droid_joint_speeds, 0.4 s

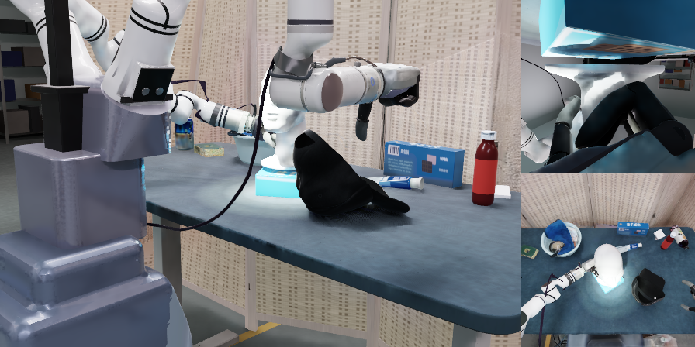R joints 4 -57 3 -96 -93 87 4, 325 -393 224, 46 50 -73, 83 5 55, 102, tips -11 68 146, -16 158 149, -24 77 90, -37 79 78, -57 77 76. L joints -64 -108 -22 -29 -53 -40 85, 482 -40 117, -41 -89 -17, 91 -42 0, 73, tips 7 80 137, 20 140 151, 24 78 82, 34 88 69, 51 86 60. Camera -539 -940 333, 70 68 -21, 70 -71 0

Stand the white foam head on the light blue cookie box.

[0.00, 0.00, 0.00, 0.00, 0.00, 0.00, 0.00, 0.00, 0.000, 0.000, 0.000, 0.000, 0.000, 0.000, 0.000, 0.000, 0.000, 0.000, 0.000, 0.000, 0.000, 0.000, 0.000, -0.03, -0.16, 0.05, 0.30, 0.03, -0.12, -0.11, 0.73, 0.000, 0.000, 0.000, 0.000, 0.000, 0.000, 0.000, 0.000, 0.000, 0.000, 0.000, 0.000, 0.000, 0.000, 0.000]
